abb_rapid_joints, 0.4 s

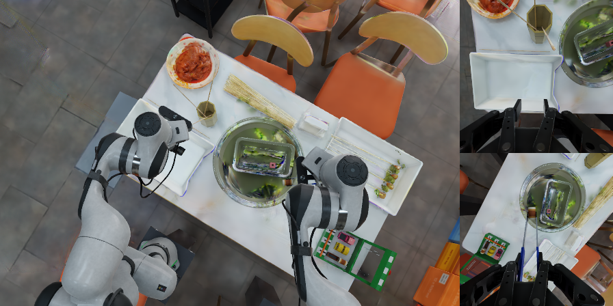R joints -2 6 26 -95 -5 101 -101, 553 -62 397, 3 -3 -100, 82 57 1, 34. L joints 6 -21 14 -140 6 119 15, 400 431 279, -1 0 -100, 0 -100 0, 45. Camera 352 144 1475, 12 8 -99, 52 -85 0
T_ROB_R: MoveAbsJ [-1.9,5.6,25.6,-95.2,-5.4,100.8,-100.6], vmax, fine, tool0;
T_ROB_R: g_MoveTo 34.5;
T_ROB_L: MoveAbsJ [5.7,-20.9,13.6,-139.9,6.4,118.5,15.2], vmax, fine, tool0;
T_ROB_L: g_MoveTo 45.4;

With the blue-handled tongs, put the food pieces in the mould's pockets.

T_ROB_R: MoveAbsJ [-7.4,-11.7,18.7,-109.6,-0.1,99.3,-104.2], vmax, fine, tool0;
T_ROB_R: g_MoveTo 31.9;
